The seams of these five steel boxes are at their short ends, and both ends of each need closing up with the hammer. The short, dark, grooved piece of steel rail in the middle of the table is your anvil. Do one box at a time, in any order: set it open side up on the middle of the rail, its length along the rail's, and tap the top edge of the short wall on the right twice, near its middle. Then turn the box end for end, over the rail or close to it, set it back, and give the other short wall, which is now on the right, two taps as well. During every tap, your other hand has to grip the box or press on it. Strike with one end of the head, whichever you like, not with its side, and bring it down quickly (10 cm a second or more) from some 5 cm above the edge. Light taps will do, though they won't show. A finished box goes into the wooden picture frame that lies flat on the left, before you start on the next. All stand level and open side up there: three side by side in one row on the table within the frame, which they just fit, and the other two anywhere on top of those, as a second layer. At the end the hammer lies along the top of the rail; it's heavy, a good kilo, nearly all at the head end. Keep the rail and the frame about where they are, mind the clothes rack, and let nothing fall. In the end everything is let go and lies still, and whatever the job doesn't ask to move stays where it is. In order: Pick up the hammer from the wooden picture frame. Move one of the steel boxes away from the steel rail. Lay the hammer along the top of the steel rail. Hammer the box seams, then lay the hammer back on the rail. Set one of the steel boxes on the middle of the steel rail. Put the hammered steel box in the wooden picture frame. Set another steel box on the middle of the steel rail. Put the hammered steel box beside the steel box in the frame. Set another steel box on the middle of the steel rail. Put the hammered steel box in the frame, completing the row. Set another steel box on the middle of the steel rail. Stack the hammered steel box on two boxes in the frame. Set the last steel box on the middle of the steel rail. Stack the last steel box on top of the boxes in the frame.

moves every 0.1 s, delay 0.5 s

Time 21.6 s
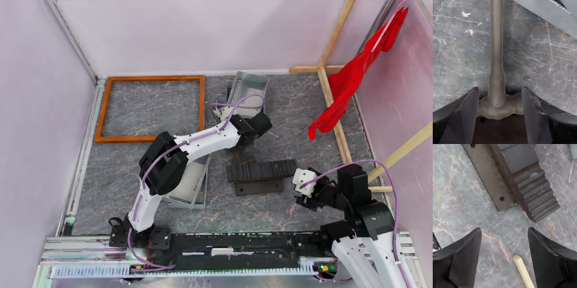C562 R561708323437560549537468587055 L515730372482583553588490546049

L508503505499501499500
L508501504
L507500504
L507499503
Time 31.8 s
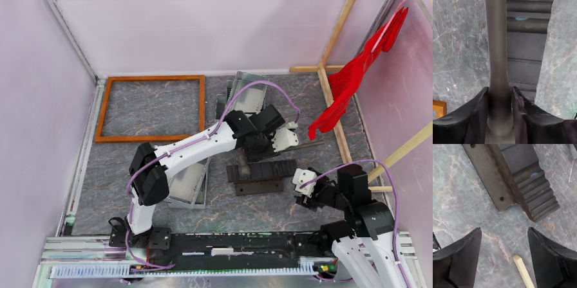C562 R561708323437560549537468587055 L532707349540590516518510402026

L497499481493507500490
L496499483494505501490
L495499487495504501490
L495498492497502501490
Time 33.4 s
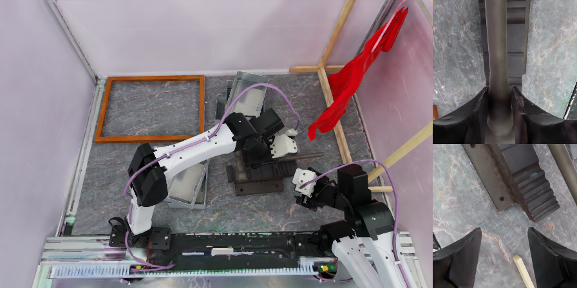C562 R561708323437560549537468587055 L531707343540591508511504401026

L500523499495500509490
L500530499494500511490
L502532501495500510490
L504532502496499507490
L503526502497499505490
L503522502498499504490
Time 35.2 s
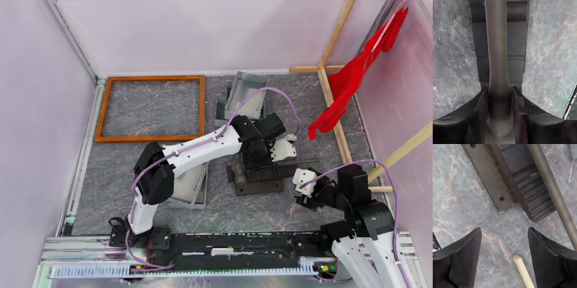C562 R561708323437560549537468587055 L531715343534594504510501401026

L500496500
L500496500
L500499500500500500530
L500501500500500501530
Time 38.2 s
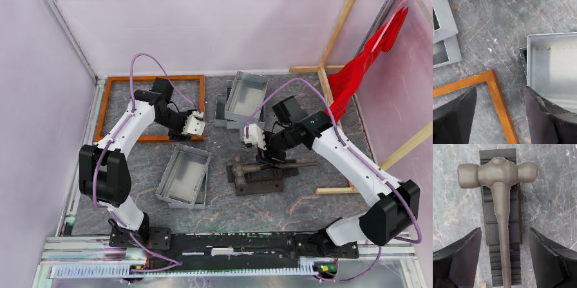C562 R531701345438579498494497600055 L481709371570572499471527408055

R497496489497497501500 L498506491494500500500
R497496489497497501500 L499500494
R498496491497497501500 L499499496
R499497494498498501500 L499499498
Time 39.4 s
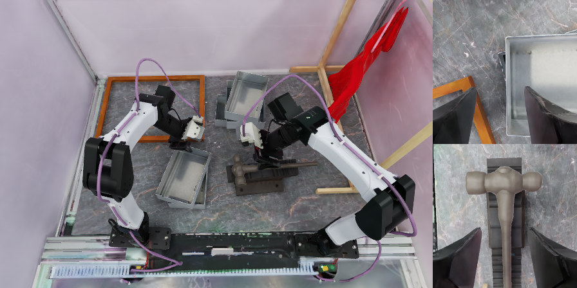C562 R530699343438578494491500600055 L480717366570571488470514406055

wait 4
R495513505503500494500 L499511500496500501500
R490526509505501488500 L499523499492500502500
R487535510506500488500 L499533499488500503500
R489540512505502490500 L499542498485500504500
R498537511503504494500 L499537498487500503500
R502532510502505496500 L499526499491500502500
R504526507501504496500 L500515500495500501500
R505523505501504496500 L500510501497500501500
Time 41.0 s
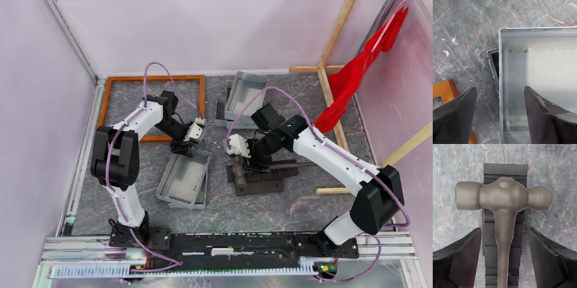C562 R525712342445583494485498599055 L479726365568571480470501405055

R506512502499504496500 L500508501
R506511502499504496500 L501505501
R506511502499504496500 L501501502
R506510502499504496500 L501499502
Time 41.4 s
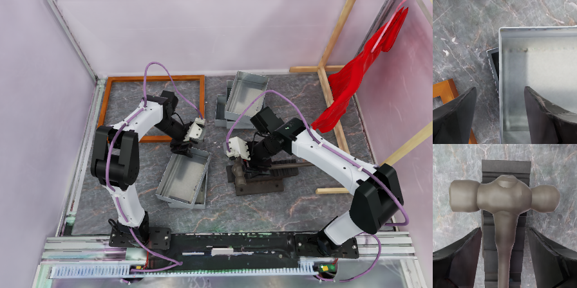C562 R525715342446584493485499599055 L479727365568571479470501405055

R506509502499503497500 L501498502
R504506502500502498500 L501498502
R502503502 L501498502
L501498502
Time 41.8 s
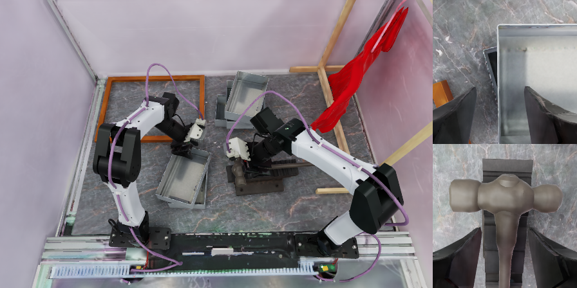C562 R525715342447584493486499599055 L479729365567571477470497405055

L501498502
L500498502
hold
hold
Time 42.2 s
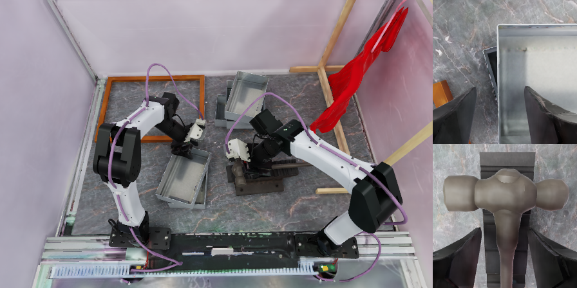C562 R527718342449586494488500599055 L479729365567571477470497405055

hold
hold
R500499499500500500460 L500500499500500500460
R500499499500500500460 L500500499500500500460
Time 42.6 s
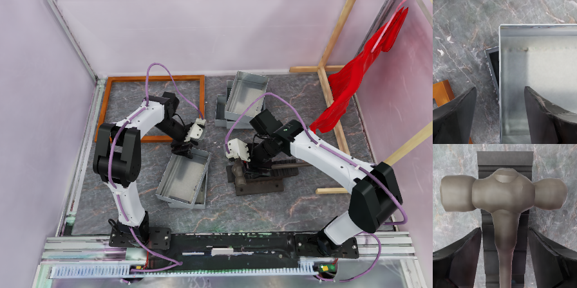C562 R527718342449586494488500599055 L479729365567571478470498405055

R500499499500500500460 L500500499500500500460
R500499499499500500475 L500500499500500500483
R500499499499500500475 L500500499500500500490
R500499499499500500475
R501494497498501499490
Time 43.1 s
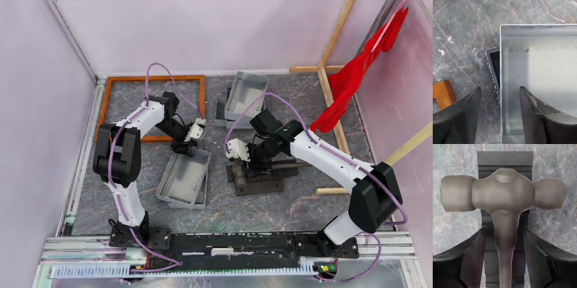C562 R527718343449586495488499599025 L479729366567571478470498405016

R501489495496502497490
R492474510502502498490
R483459526509502500490
R488440529522501505490
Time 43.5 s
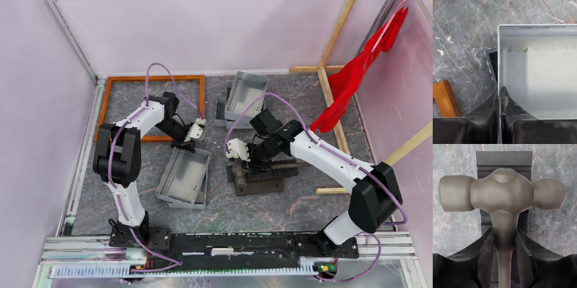C562 R527718343449586495488499599026 L479729365567571477470498405003

R492422528534498511490
R503413518542496516490
R510405511547494519490
R515408506549492520490
R516416508549491519490
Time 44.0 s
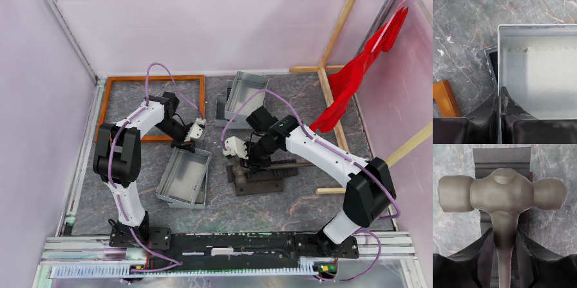C562 R527717345456590494490502600026 L479729365567571477470498405003

R510422513550489519490 L501488499498496501498
R505423517551487520490 L503476499496492503498
R504417523554487521490 L508459499494479505498
R503409526558487523490 L512444498493467506498
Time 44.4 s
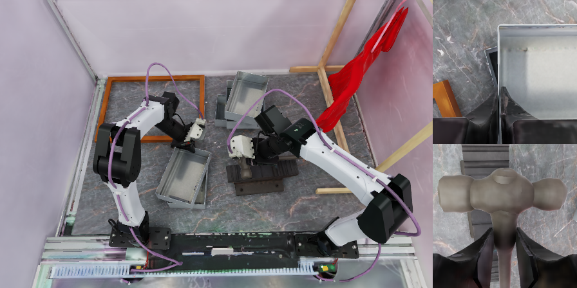C562 R534704344452586516489475596026 L479729365567571477470498405003

R501402528562487523490 L518437493492460504498
R500398526564486522490 L520439488491456502498
R500393525567486520490 L519452486488453501498
R501388524569487519490 L518465486486451501498
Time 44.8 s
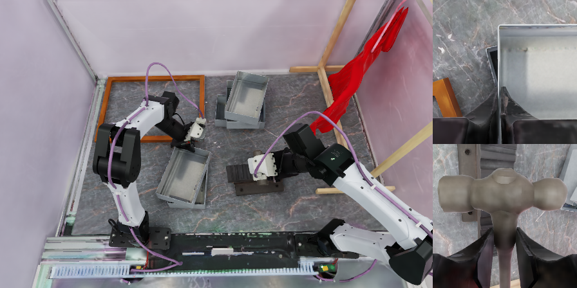C562 R544700338446579530482454587026 L479728366566572480476496403003

R503383522572488516490 L519471489488449500498
R505378518574489514490 L520471493492448499498
R506372513578489511490 L520473493495447499498
R508368508580489508490 L519475494498446498498
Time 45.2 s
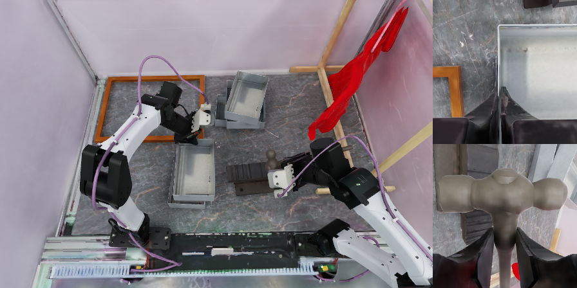C562 R552696339439564546481431570026 L484709363566575503510495401003

R511369503580492503490 L517481494501446499498
R514370498579493499490 L514487493503446500498
R516375494577495496490 L513489497507446499498
R519380491575498493490 L513490498510447498498
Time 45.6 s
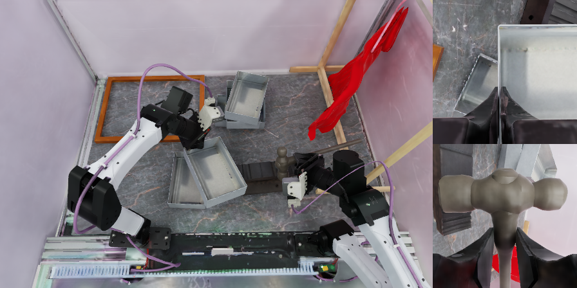C562 R560693343435542563487412546026 L491702356554581524555488417003

R517385489571499490490 L513490501513447497498
R515389487567500487490 L516491503516448495498
R512396486561500486490 L524491506518451494498
R509401485556501485490 L531489508520455491498
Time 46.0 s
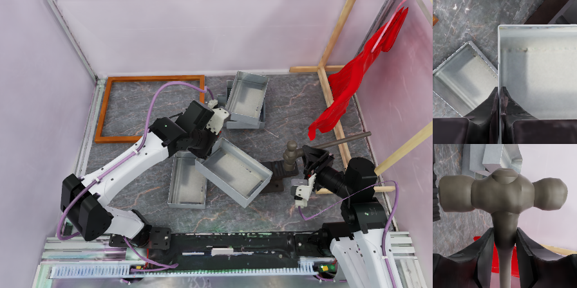C562 R565688347435524572494404527026 L496701348534584543584493447003

R501403483551499485490 L540487512520463486498
R491404480547496485490 L545487514520469481498
R486406479545494485490 L533494515516479484498
R487408479544495485490 L521500514513486489498
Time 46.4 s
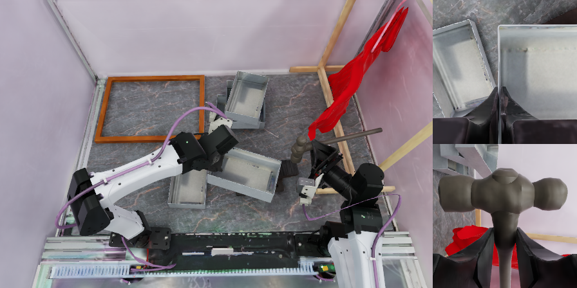C562 R572685350439511579497401512026 L501705342509581558598502482003

R489411480543496485490 L510499514511491494498
R490412480542497486490 L505499514510493497498
R491415481541498486490 L505497514510495498498
R493420483538499487490 L506494514510495497498
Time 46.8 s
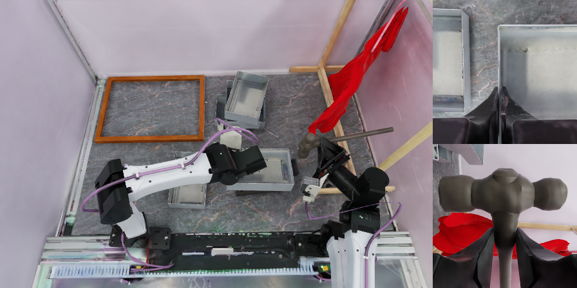C562 R574683350440507580496400506026 L510708340500576565600497504003

R495427486534500489490 L507492514510496497498
R498437490529501491490 L508491514511496496498
R499450492524501493490 L508490515511496497498
R501464495519502495490 L508490515511496497498
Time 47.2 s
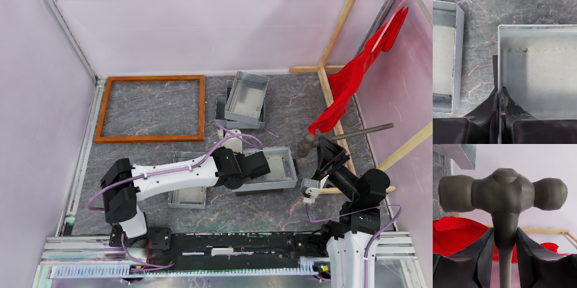C562 R573679349438503578493400498026 L510710340498576565600496508003

R502474496515502497490 L508490514510496496498
R502480497512502498490 L507490512508497497498
R502484498509502499490 L505490509506498497498
R502489499507502499490 L503492506504499498498
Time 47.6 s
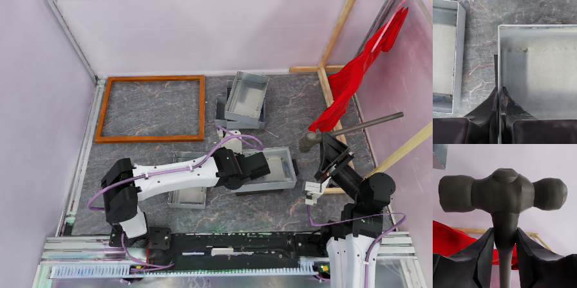C562 R571667346436493577487403480026 L509711340497576565600497508003

R503492500505502500490 L503493504
R503493500504502500490 L502495502
R503494500504502500490 L502496501
R502494500504502500490
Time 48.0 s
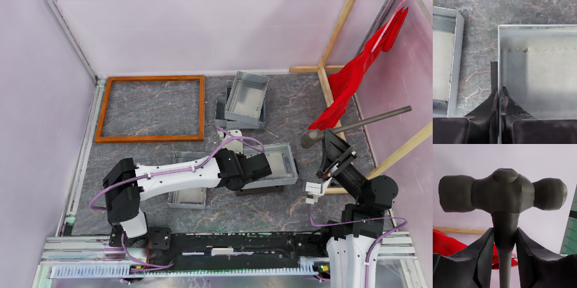C562 R571662345436488576485405472026 L511710342496572570599495511003

R502494500504502500490
R502494500504501500490 L499501499
R501494499504501500490 L498501499
R500494498504500499490 L499501499
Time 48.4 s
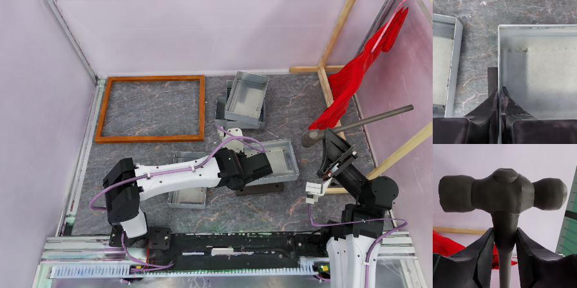C562 R571662345436488576484405471026 L512708344497570571599493511003

R499494498505500499490 L499501499
R499494498504500499490 L499501499
R499494498504499499490 L499501499
R499491497505499499490
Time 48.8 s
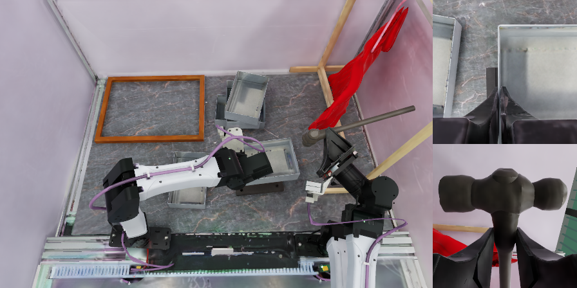C562 R571662346437487577485405472026 L512708344497570571599492511003

R498491497505499498490 L499501499
R497490496506499498490 L499501499
R497489496506499498490
R496498499505498498490 L499507498498501505498
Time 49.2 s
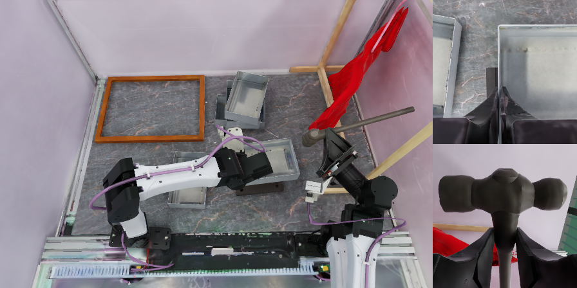C562 R572663346438488577485405473026 L512708344497570571599492511003

R494506503505496498490 L499512498497501508498
R491516505505495498490 L499518498497501509498
R488521505504493498490 L498521497497501509498
R488516503505494498490 L496518497498501507498
R491507501507496498490 L496515497498501504498
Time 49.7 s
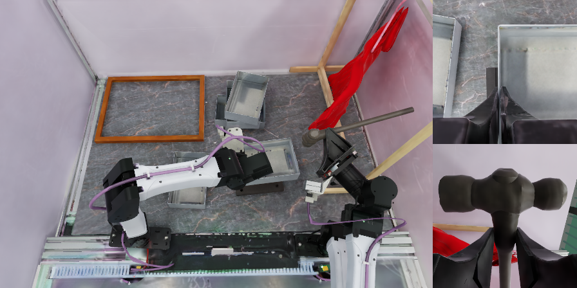C562 R572663346438488577486405473026 L512708344497570571599493511003

R494493497510497497490 L496512497499501503498
R497484496511499497490 L496512497499501503498
R499499498503500498490 L496512497499501503498
R498521501493499500490 L495511497499501503498
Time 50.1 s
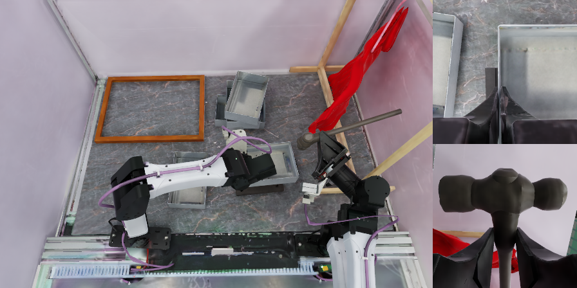C562 R569674349434491574488403477026 L512713344493571570599499511003

R499544502483499502490 L495511497499501503498
R500564503475500503490 L495510497499501503498
R499575499470499504490 L494510496499501504498
R497576495469499504490 L494510496498501504498
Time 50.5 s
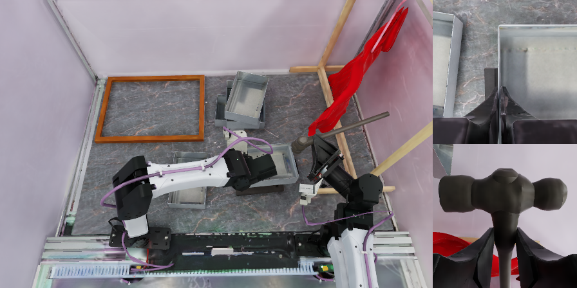C562 R568678350432492573489403479026 L513713344493571570599499511003

R496513496495498500490 L494510496498500503498
R494468497513496497490 L494509497497500503498
R493437493526496494490 L494509497497500503498
R493408488539496492490 L495509496497500503498
